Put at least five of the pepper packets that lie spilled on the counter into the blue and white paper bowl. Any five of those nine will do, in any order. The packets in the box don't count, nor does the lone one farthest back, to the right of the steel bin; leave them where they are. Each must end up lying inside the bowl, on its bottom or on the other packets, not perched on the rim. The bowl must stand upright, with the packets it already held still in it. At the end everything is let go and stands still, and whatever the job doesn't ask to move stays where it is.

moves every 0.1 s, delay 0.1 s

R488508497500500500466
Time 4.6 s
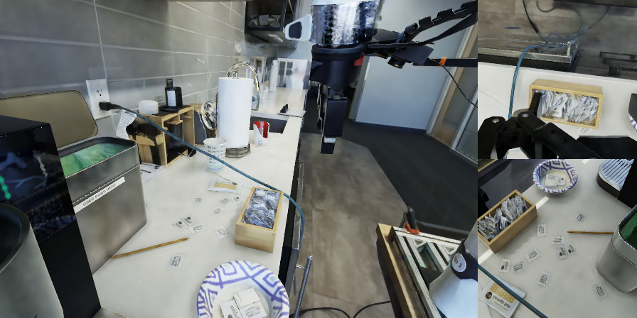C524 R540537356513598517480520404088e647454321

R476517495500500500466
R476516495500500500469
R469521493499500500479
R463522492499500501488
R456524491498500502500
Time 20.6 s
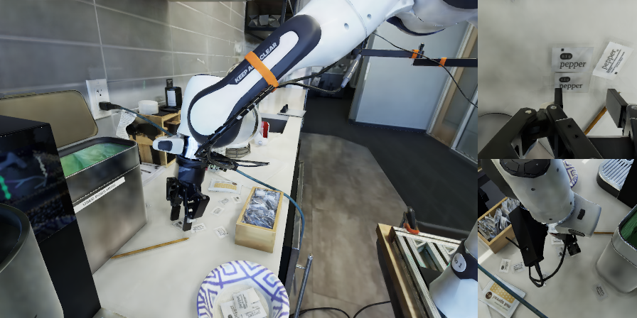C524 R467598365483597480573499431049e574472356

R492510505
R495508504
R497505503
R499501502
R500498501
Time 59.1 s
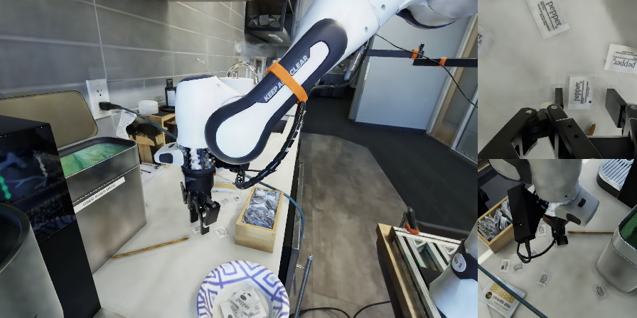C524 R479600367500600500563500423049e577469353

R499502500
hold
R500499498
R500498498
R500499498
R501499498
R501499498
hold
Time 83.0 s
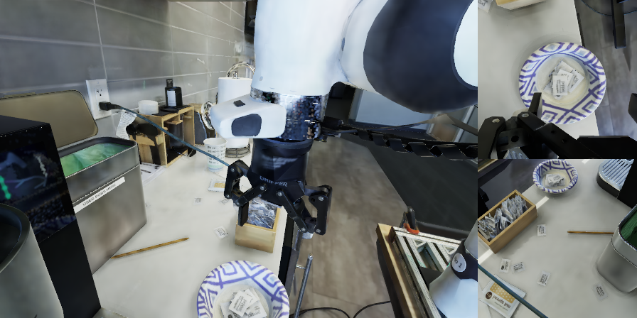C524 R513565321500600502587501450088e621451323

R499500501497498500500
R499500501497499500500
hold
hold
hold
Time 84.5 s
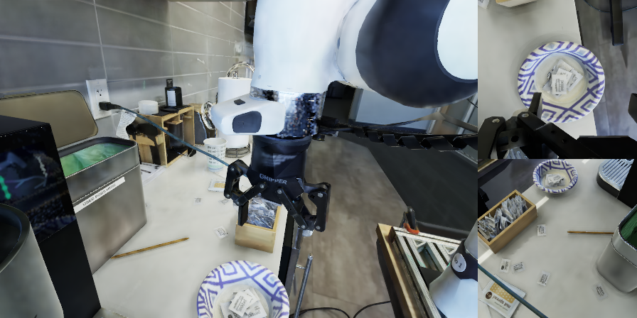C524 R513565322500600499588499452088e621451323

hold
hold
hold
hold
hold
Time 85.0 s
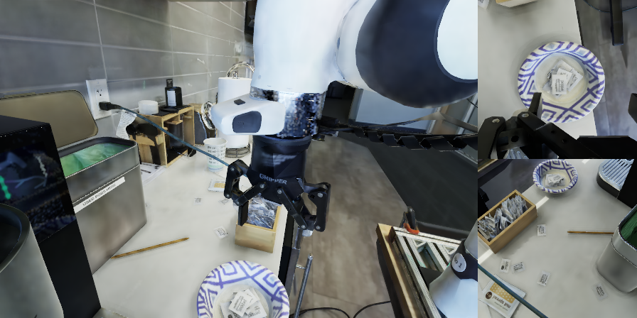C524 R513565322500600499588499452088e621451323

done
